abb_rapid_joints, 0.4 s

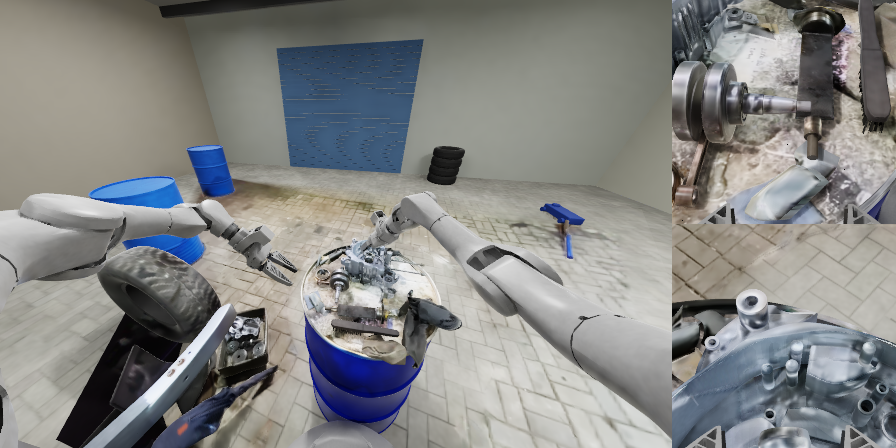R joints 4 -18 -37 -61 37 -66 4, 773 -128 106, 53 22 -82, 38 -93 0, 57. L joints -39 47 126 -51 -63 -24 -72, 559 187 144, -6 -69 -72, -100 9 0, 55. Base. Camera 52 23 669, 86 0 -51, 0 -100 0
T_ROB_R: MoveAbsJ [4.0,-18.4,-37.1,-61.0,37.2,-65.9,3.8], vmax, fine, tool0;
T_ROB_R: g_MoveTo 57.2;
T_ROB_L: MoveAbsJ [-38.5,46.6,125.7,-51.4,-63.0,-23.6,-72.2], vmax, fine, tool0;
T_ROB_L: g_MoveTo 54.6;
Set_base [0.0,0.0,0.0];

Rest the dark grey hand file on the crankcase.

T_ROB_R: MoveAbsJ [2.8,-22.5,-36.5,-69.1,45.0,-70.3,-2.5], vmax, fine, tool0;
T_ROB_R: g_MoveTo 38.3;
T_ROB_L: g_MoveTo 56.4;
